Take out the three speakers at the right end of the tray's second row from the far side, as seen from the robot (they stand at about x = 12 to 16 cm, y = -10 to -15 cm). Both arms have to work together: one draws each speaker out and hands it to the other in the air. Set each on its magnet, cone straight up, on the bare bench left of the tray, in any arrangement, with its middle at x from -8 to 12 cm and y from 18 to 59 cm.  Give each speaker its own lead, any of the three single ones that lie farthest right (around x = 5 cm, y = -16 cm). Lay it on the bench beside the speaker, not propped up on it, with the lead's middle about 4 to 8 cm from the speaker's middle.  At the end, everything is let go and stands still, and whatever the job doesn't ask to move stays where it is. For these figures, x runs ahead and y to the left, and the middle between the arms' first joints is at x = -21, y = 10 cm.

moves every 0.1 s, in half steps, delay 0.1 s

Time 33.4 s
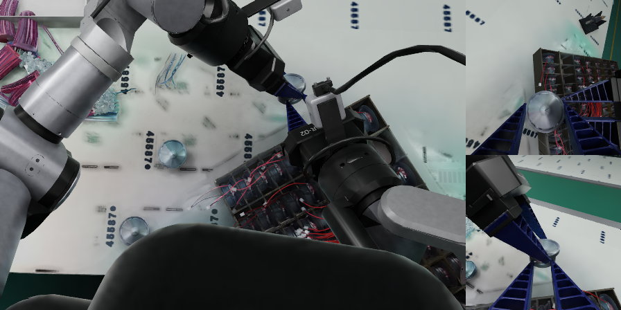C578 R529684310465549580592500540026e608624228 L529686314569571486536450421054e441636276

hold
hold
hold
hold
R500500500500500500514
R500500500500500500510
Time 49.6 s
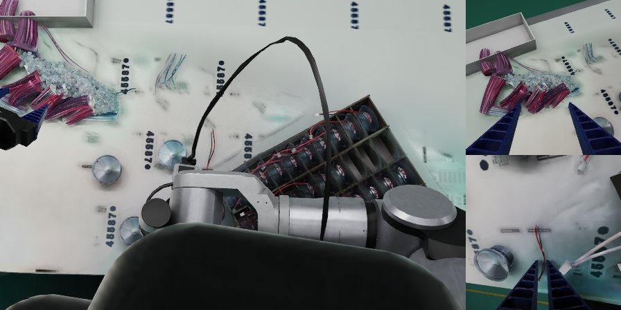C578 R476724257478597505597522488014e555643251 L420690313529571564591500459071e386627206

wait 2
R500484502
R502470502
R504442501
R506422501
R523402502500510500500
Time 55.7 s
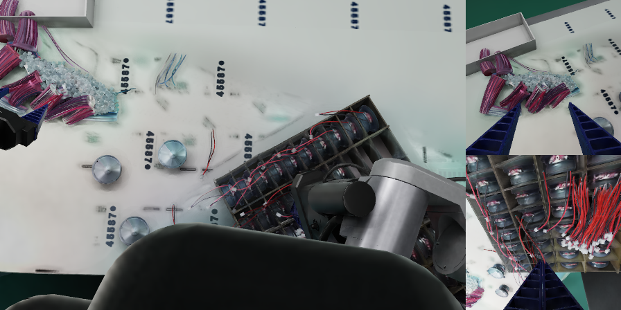C578 R525698265484598514532518407003e599635230 L420690313529571564591500459071e386627206

R373502519514458507498
R376502521512458508498
R376500521512458508498
R376500523514460507498e408518541
R374502523514458507498e405514535
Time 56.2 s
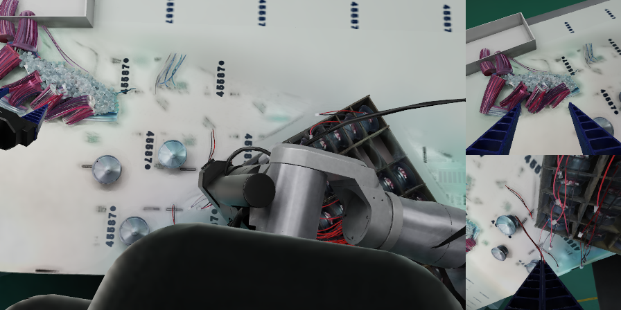C578 R492698271471594517563533430003e578641245 L420690313529571564591500459071e386627206

R378522522512462508498
R386540523511466506498
R420572516507476503498
R444592515502486502498
R475592509
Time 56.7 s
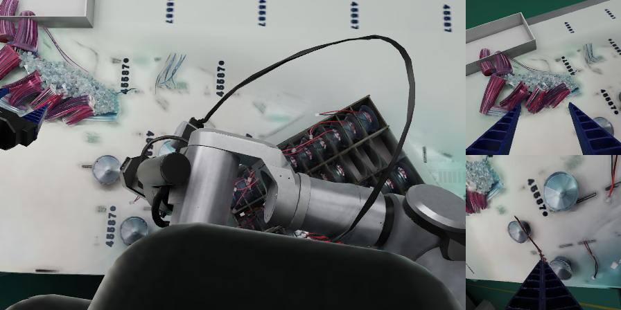C578 R463708276459590516578544456003e557643251 L420690313529571564591500459071e386627206

R488580502
R496558501
R498538498e491496506
R500518500e498492509
R502506502
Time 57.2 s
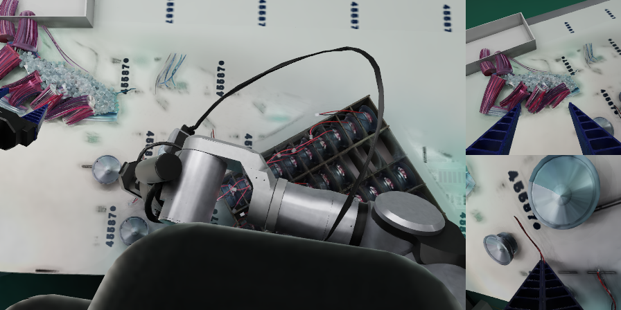C578 R460723277459590515579543456003e550645249 L420690313529571564591500459071e386627206

hold
hold
hold
R500500500500500500514
R500500500500500500513
R500500500500500500509
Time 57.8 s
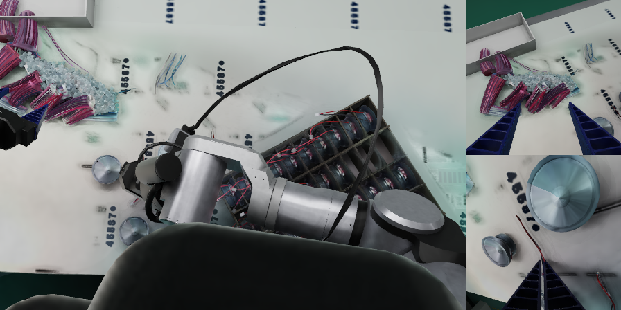C578 R460723277459590515579543456010e550644249 L420690313529571564591500459071e386627206

hold
hold
hold
R504484499
R506470499
R508442498
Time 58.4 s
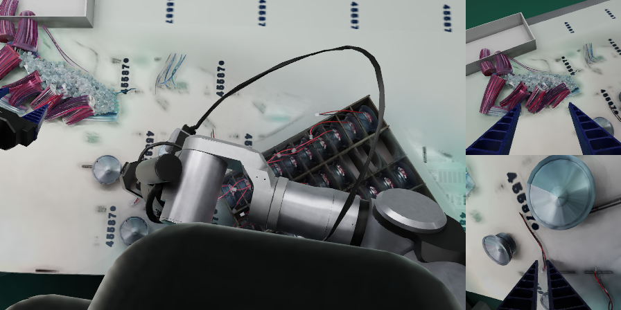C578 R461722277460590515579542456014e552644250 L420690313529571564591500459071e386627206

R509424496
R518398496502496500500
R528384496502492498500e533454542
R542390504504478491500e529438553
R557406509505464483500
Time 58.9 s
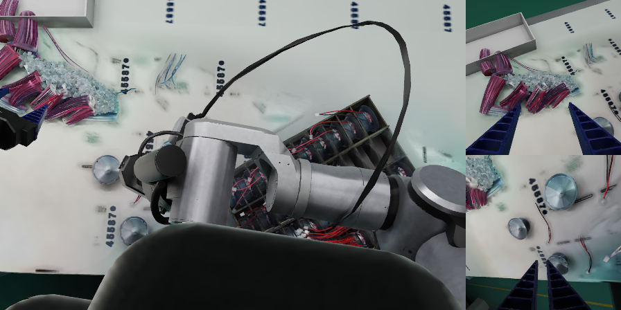C578 R467699275462592512583540460014e559637257 L420690313529571564591500459071e386627206

R554430514505468483500
R544450514504474487500
R530470506502480491500
R520478508503488493500
R511488504501494496500
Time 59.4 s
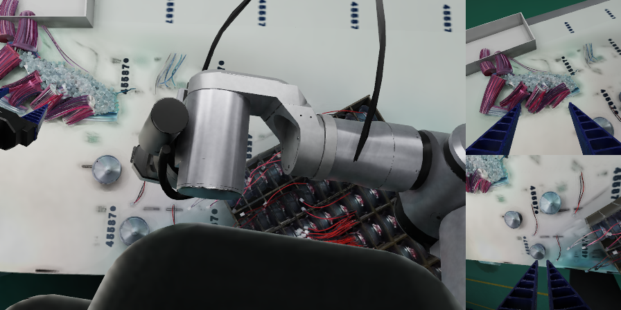C578 R478686277471596506594530483014e562625265 L420690313529571564591500459071e386627206

R503494504
hold
hold
hold
hold
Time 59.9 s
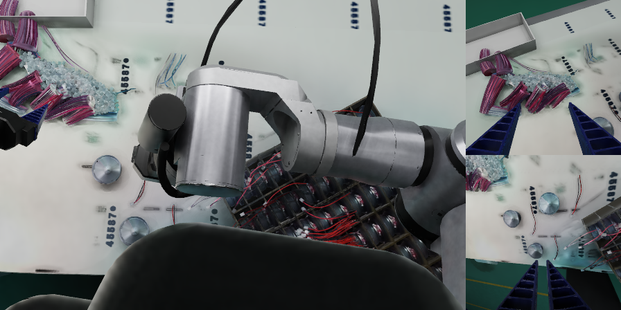C578 R479685277472596506595529485014e562624266 L420690313529571564591500459071e386627206

hold
hold
hold
hold
hold
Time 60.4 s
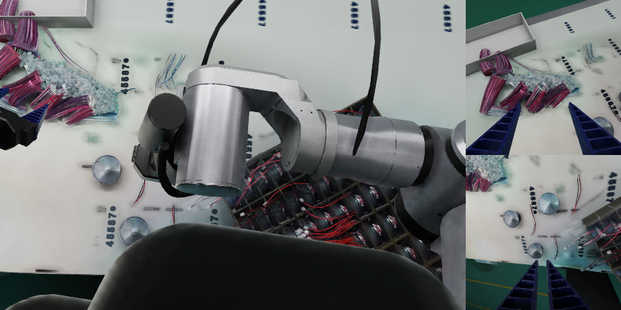C578 R479685277472596506595528485014e562624266 L420690313529571564591500459071e386627206

hold
hold
hold
hold
hold
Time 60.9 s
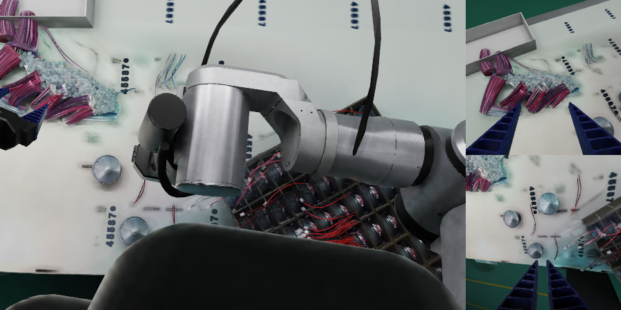C578 R479685277472596506595528485014e562624266 L420690313529571564591500459071e386627206

done
